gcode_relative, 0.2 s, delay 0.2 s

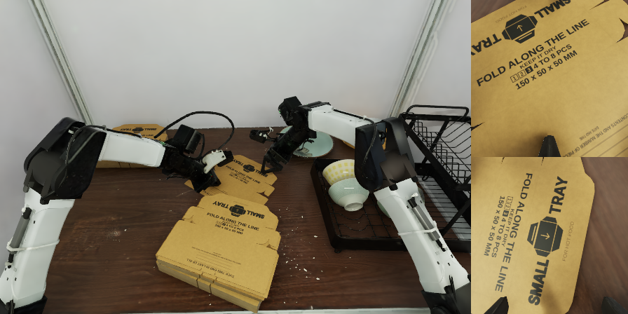R 506 -111 35, 13 51 -85, 91 -40 -10, 79. L 440 55 16, 29 -57 -77, -93 -37 -7, 0. Camera -191 -15 654, 76 1 -65, 0 -100 -2

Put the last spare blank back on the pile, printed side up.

T1 G91 G1 X0.0 Y0.0 Z0.0 A0.0 B0.0 C0.0 S80.5
T2 G91 G1 X-7.6 Y7.7 Z0.6 A-1.1 B2.4 C-4.5 S0.0
